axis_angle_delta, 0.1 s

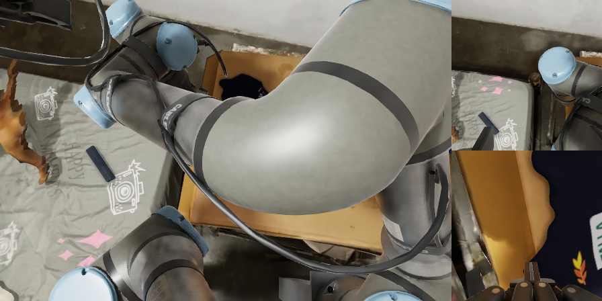R 453 122 22, -13 -40 -91, -27 -86 42, 0. L 373 292 424, 48 -1 -88, -2 -100 0, 88. Camera 77 0 762, 34 6 -94, 7 -100 -4

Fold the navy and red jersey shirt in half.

right position: 0.0 0.0 0.0; rotation: 0.08 0.87 -0.49 0.1; gripper: 0.0
